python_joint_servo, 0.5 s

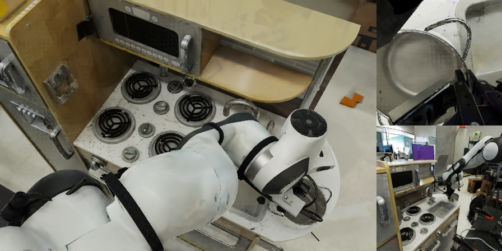R joints -24 81 -2 -50 -1 134 -14, 700 -322 57, 3 -5 -100, 16 99 -5, 6. Camera 282 -281 950, 45 26 -86, 50 -87 0
arm.servo_j([-0.411, 1.407, -0.031, -0.872, -0.025, 2.340, -0.236])
arm.gripper.move(0.006)

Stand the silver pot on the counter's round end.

arm.servo_j([-0.407, 1.484, -0.033, -0.761, -0.045, 2.324, -0.232])
arm.gripper.move(0.000)
